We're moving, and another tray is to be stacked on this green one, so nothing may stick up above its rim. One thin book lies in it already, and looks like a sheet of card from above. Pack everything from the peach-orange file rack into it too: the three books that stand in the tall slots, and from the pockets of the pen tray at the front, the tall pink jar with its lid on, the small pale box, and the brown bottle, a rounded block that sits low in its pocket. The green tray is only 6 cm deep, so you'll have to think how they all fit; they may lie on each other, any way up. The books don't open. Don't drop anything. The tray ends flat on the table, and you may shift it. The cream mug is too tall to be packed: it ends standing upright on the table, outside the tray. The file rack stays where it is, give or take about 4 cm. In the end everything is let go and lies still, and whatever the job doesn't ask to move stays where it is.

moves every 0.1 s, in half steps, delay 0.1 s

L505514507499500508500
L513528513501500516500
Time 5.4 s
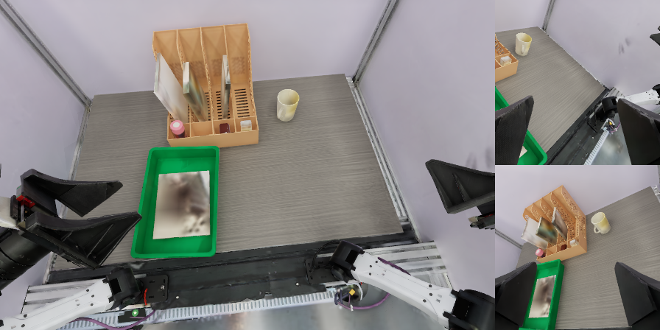C563 R577586294484505599585552511089 L453589285573496568561459432090

L525570530500500540489
L542608542501502560489
L548642550499506578483
L544662552498508588490
L526664546498512590484
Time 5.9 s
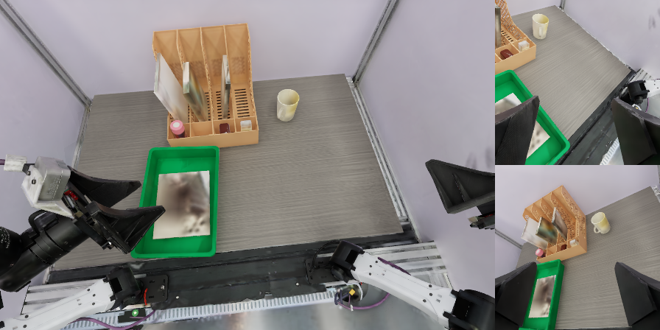C563 R577586294484505599585552511089 L460610294568526568573483434069

L508658541498516588490
L491652533497520584484
L482650524493524584490
L473648514489530581483
L465646507485534581489
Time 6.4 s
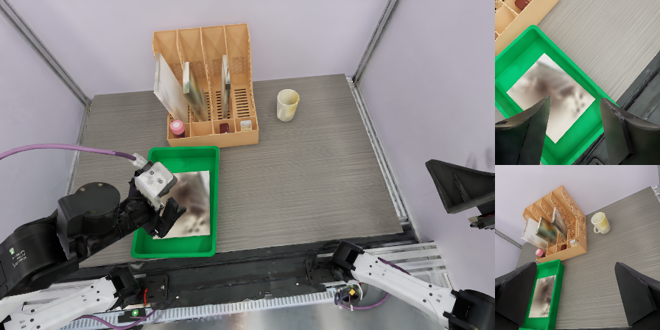C563 R577586294484505599585552511089 L460641300551563559566516426046

L454642498479536576483
L447638491475540574490
L437630480472542572483
L434622474468546567489
L427614463460548565482
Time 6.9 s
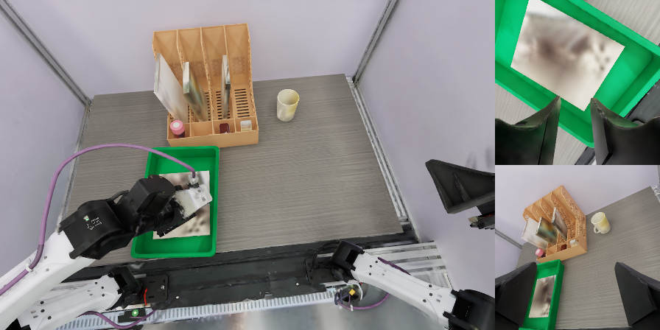C563 R577586294484505599585552511089 L451665299527588540541527413023

L422608455455550560489
L418596447451548556487
L419586439447548550494
L434562446454540538490
L448544453462532527495
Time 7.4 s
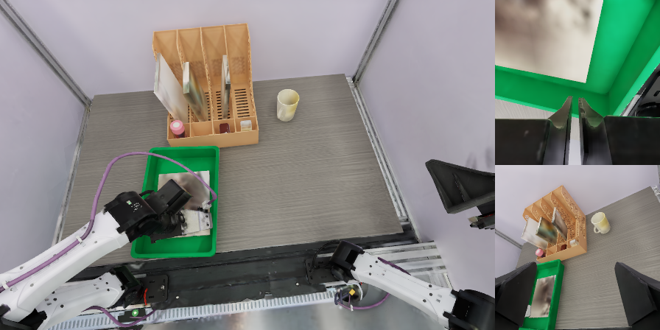C563 R577586294484505599585552511089 L438685292499600509509509401001

L467520467475522516500
L478508474481514508500
L484502478486508505500
L488502479488504503500
L488502479488502503500
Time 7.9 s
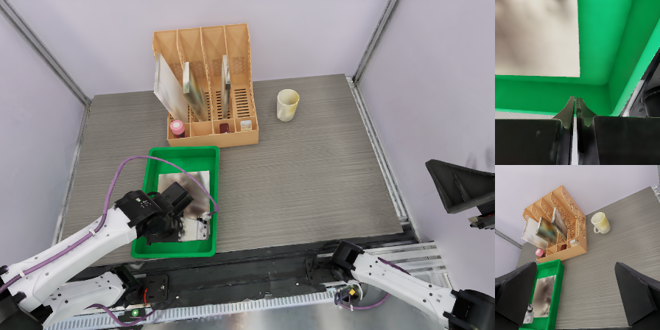C563 R577586294484505599585552511089 L436687291496600505502505400000

L488502479488502505500
L488502481490502503500
L491502485492500503500
L495500492
L498498496
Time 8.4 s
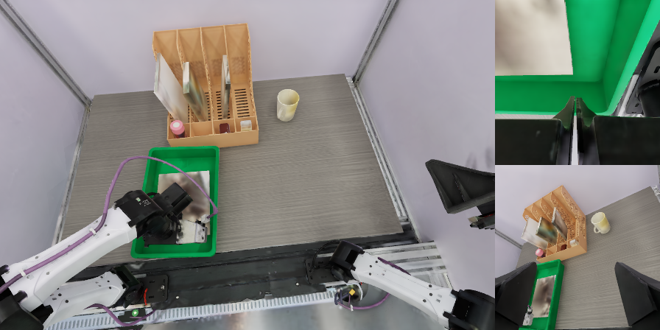C563 R577586294484505599585552511089 L434687288494600500501500400000

hold
hold
hold
L502500504
L502500504
L502500504
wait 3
L517510518509500493500
L531522531515500487500
L539548536520500484500
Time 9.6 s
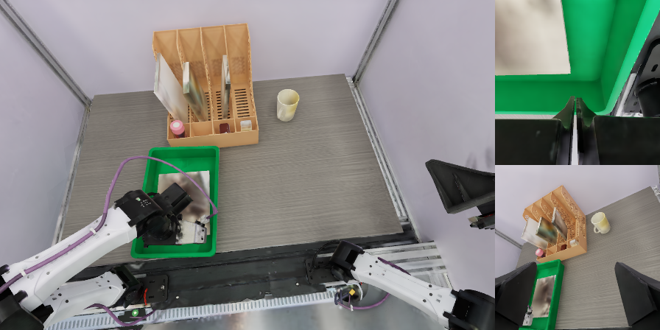C563 R577586294484505599585552511089 L435688290497600502501502400000

L539570532520500484500
L525586516513502489500
L515588509507500495500
L504568498500500500500
L497550490496500504500
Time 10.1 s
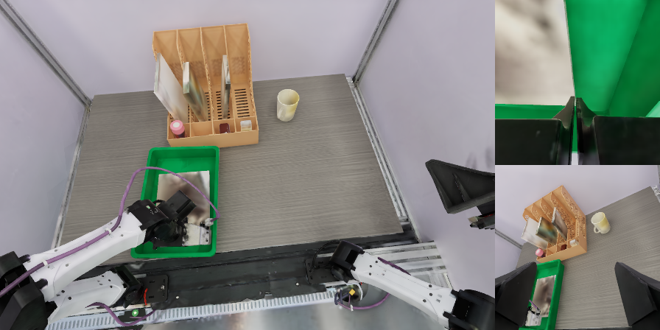C563 R577586294484505599585552511089 L436702290497600502501502400000

L493528485496500504500
L489518483495500506500
L493510487498500504514
L497506492498500502507
L498506496500500502514
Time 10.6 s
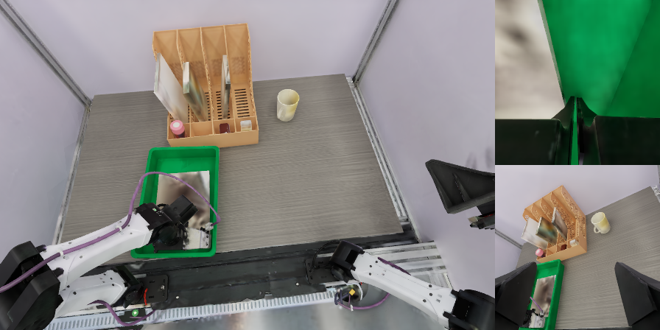C563 R577586294484505599585552511089 L434705288495600500501500400010

L498506496498500502505
L500506498498502502519
L500504498498502502514
L500504498498502500521
L502504500496500500513
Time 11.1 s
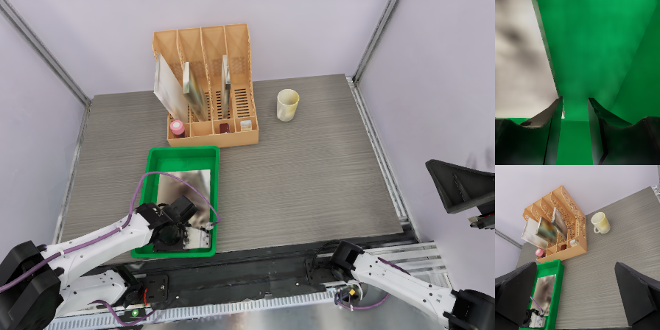C563 R577586294484505599585552511089 L434705289494600501501501400029

L502504500496500500513
L502504500498500500506
L502504498
L502504498
L502504498
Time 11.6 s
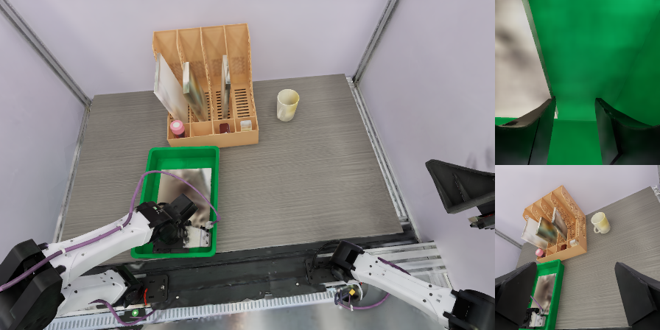C563 R577586294484505599585552511089 L434705289494600501501501400041

L502504498
L502504498
L502504498
L502504498
L502504498
L502504498
L502504498
L502504498
L502504498
L502504498
L502504498
L502504498
L502490498
L502476498
L504438500
L504400502
L507384517507494491500
L506386525515486485500
L499420536524472476500
L502444548533462469500
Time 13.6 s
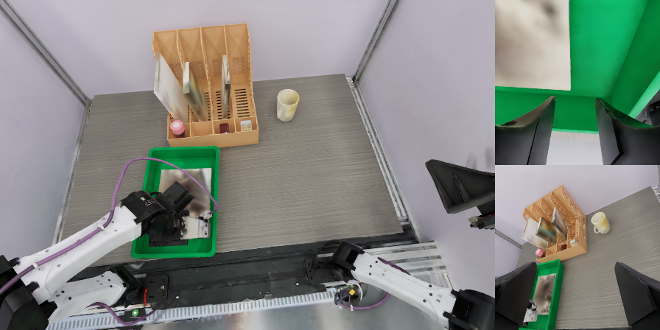C563 R577586294484505599585552511089 L436689294500600506506506400042

L509460563544452460500
L519464576550448454500
L525470584555446451500
L526472589555444449500
L530468595557444445500
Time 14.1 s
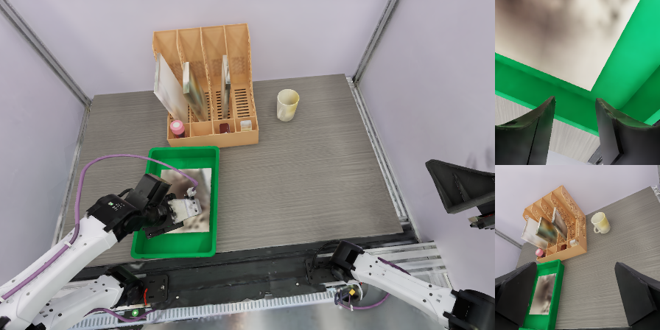C563 R577586294484505599585552511089 L435685304515594532538524411042

L531460601559446441500
L531454607562446437500
L530446611562448435500
L530440613564450431500
L532432617566452430500
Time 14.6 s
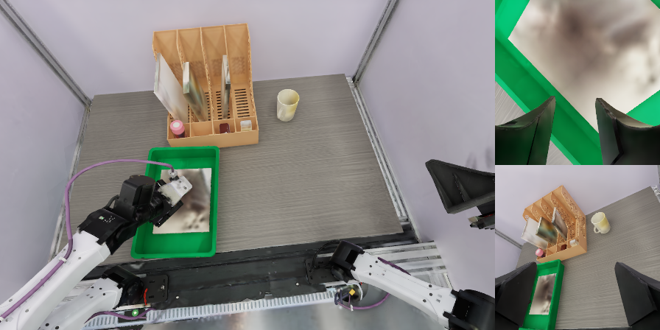C563 R577586294484505599585552511089 L438684319525572564574529439042

L530424619569454428500
L528414621571454426500
L521406624571454426500
L515402626571454428500
L505394631570454432500
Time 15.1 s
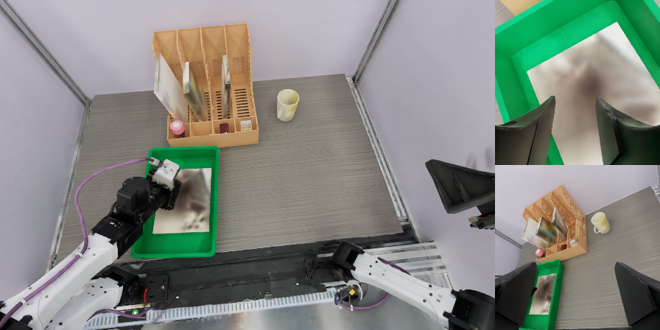C563 R577586294484505599585552511089 L441682335527544586593513465042

L498384632570452436500
L488374637567452442500
L482366639563452447500
L472350654560454455500
L466338664557456463500
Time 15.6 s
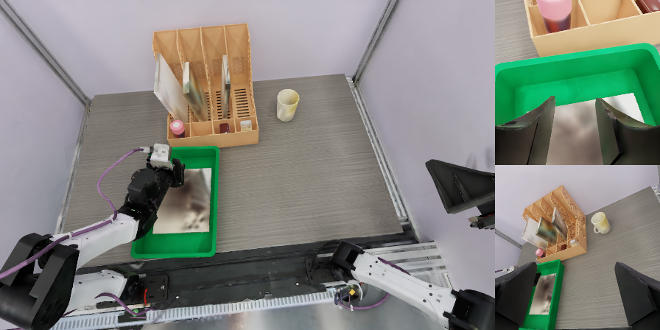C563 R577586294484505599585552511089 L440679355513524596599497487042

L458346661549458470500
L455366649538460475500
L462392615530468481500
L469416584523474486500
L476442544515482489500
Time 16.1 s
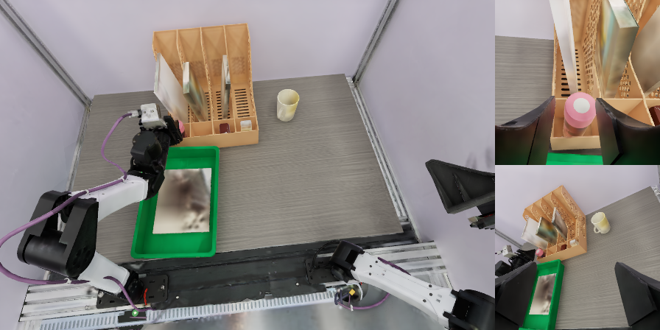C563 R577586294484505599585552511089 L435662381496507600599488505042

L484454523513486491500
L487456513513490493500
L489454511515490493500
L491452511515492493500
L491452511515492493500
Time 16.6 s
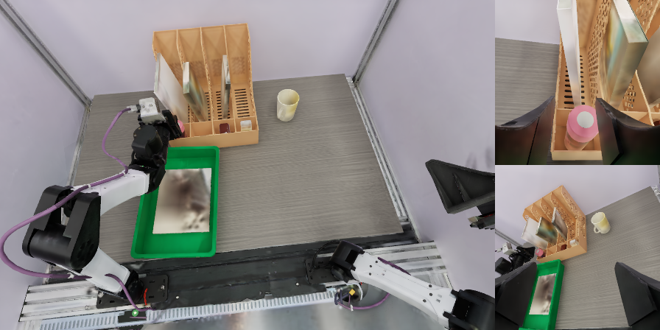C563 R577586294484505599585552511089 L434663382493508599599488508042

L493454511515494493500
L495464508512496495500
L496474504508498497500
L498482502506498497500
L500486500
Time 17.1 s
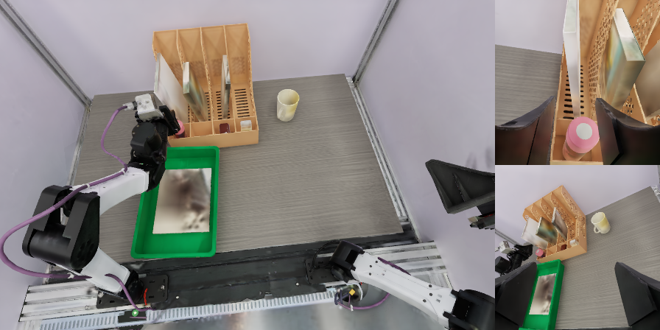C563 R577586294484505599585552511089 L433658384490503599598485511042

L500488500
L500492498
L502496498
L502496498
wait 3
L503498508500502498500
L505500516500504496500
L503504536501504494500
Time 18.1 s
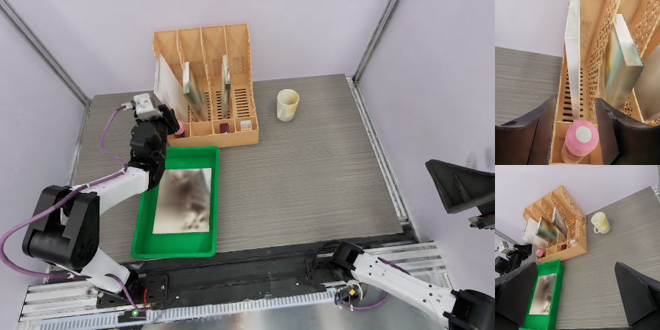C563 R577586294484505599585552511089 L433656385489501599598483511042

L497518554498504496500
L498542568494504497500
L500562570490504501500
L504566567490504501500
L507560563492506501500
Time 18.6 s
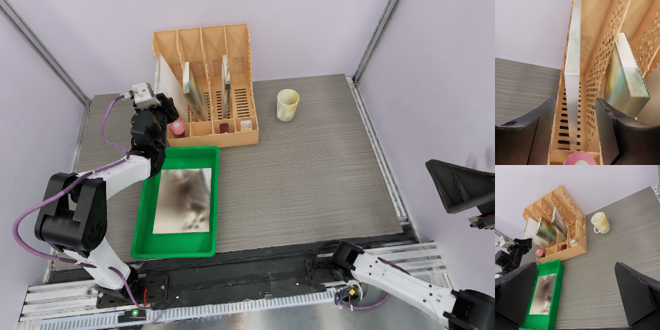C563 R577586294484505599585552511089 L431658397488500599597480512042

L506548551494504501500
L505542539494504501500
L504534522494504501460
L505530512494504501460
L505532507494504501471
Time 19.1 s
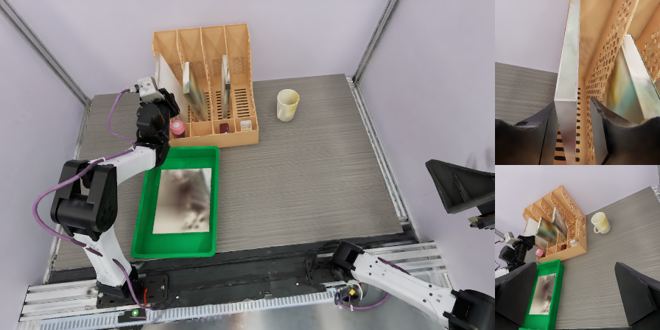C563 R577586294484505599585552511089 L431659403488499599597480511007

L506530505494504503494
L504530504494504503494
L504530504494504503494
L504530504494504503494
L504530504494504503494
